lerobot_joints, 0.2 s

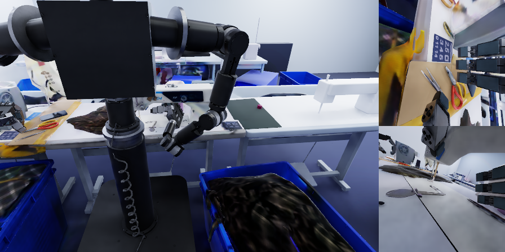R joints 94 -92 -120 -35 64 -81 22, 350 -114 76, 33 90 -30, -76 44 48, 114, tips -111 -42 143, -160 -172 130, -135 -194 129, -110 -214 119. L joints -36 -20 -45 95 90 -114 30, 253 620 63, 23 -2 -97, 73 66 16, 48, tips -111 63 133, -113 118 134, -88 136 133, -66 157 126. Camera -812 -185 621, 87 -10 -49, -11 -99 0
{"right_j1.pos": 93.9, "right_j2.pos": -92.3, "right_j3.pos": -120.2, "right_j4.pos": -35.0, "right_j5.pos": 63.9, "right_j6.pos": -81.3, "right_j7.pos": 22.4, "right_grip.pos": 100, "right_thumb_x.pos": -110.8, "right_thumb_y.pos": -42.5, "right_thumb_z.pos": 143.4, "right_index_x.pos": -160.4, "right_index_y.pos": -172.3, "right_index_z.pos": 129.7, "right_middle_x.pos": -135.1, "right_middle_y.pos": -194.1, "right_middle_z.pos": 129.1, "right_ring_x.pos": -109.9, "right_ring_y.pos": -214.1, "right_ring_z.pos": 118.9, "left_j1.pos": -35.8, "left_j2.pos": -20.3, "left_j3.pos": -44.6, "left_j4.pos": 95.0, "left_j5.pos": 90.3, "left_j6.pos": -114.1, "left_j7.pos": 29.6, "left_grip.pos": 42, "left_thumb_x.pos": -111.0, "left_thumb_y.pos": 62.7, "left_thumb_z.pos": 133.0, "left_index_x.pos": -113.0, "left_index_y.pos": 118.2, "left_index_z.pos": 133.6, "left_middle_x.pos": -87.5, "left_middle_y.pos": 135.7, "left_middle_z.pos": 132.6, "left_ring_x.pos": -65.6, "left_ring_y.pos": 156.7, "left_ring_z.pos": 125.6}

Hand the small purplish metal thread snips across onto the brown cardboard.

{"right_j1.pos": 93.8, "right_j2.pos": -92.2, "right_j3.pos": -120.2, "right_j4.pos": -35.2, "right_j5.pos": 63.9, "right_j6.pos": -81.2, "right_j7.pos": 22.2, "right_grip.pos": 100, "right_thumb_x.pos": -111.1, "right_thumb_y.pos": -42.5, "right_thumb_z.pos": 143.4, "right_index_x.pos": -159.8, "right_index_y.pos": -171.7, "right_index_z.pos": 130.1, "right_middle_x.pos": -134.5, "right_middle_y.pos": -193.4, "right_middle_z.pos": 129.4, "right_ring_x.pos": -109.6, "right_ring_y.pos": -213.9, "right_ring_z.pos": 119.4, "left_j1.pos": -35.9, "left_j2.pos": -20.9, "left_j3.pos": -44.7, "left_j4.pos": 94.1, "left_j5.pos": 90.7, "left_j6.pos": -113.9, "left_j7.pos": 29.4, "left_grip.pos": 41, "left_thumb_x.pos": -111.0, "left_thumb_y.pos": 62.9, "left_thumb_z.pos": 132.9, "left_index_x.pos": -113.0, "left_index_y.pos": 118.3, "left_index_z.pos": 133.6, "left_middle_x.pos": -87.5, "left_middle_y.pos": 135.7, "left_middle_z.pos": 132.6, "left_ring_x.pos": -65.7, "left_ring_y.pos": 156.8, "left_ring_z.pos": 125.6}
